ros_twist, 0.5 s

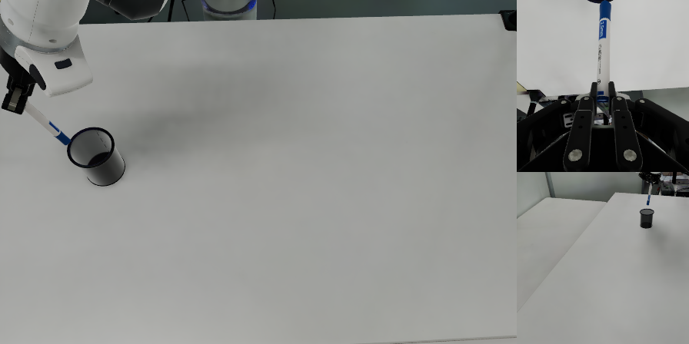R 666 -278 259, -1 -54 -84, 100 -4 1, 16. Camera 1066 116 852, -43 0 -90, -3 100 2

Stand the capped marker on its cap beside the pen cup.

twist: {linear: {x: 0.007, y: -0.048, z: -0.096}, angular: {x: -0.22, y: 0.02, z: -0.04}}
gripper: {position: 0.000}
